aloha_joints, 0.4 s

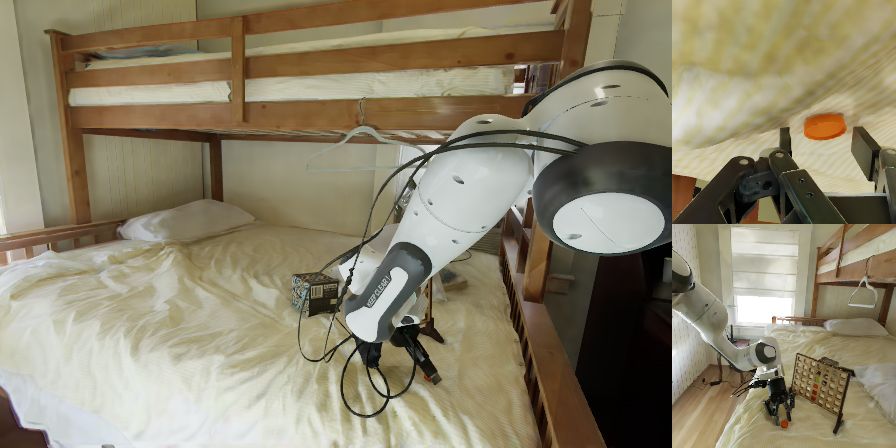R joints 51 54 -48 -110 15 123 122, 507 -51 114, -37 -47 -80, 81 -58 -4, 48. Camera 164 592 594, 71 -67 -20, -68 -73 4
[0.885, 0.951, -0.842, -1.915, 0.269, 2.144, 2.131, 0.55]

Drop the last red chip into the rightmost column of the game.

[0.863, 0.971, -0.826, -1.884, 0.253, 2.123, 2.103, 0.54]
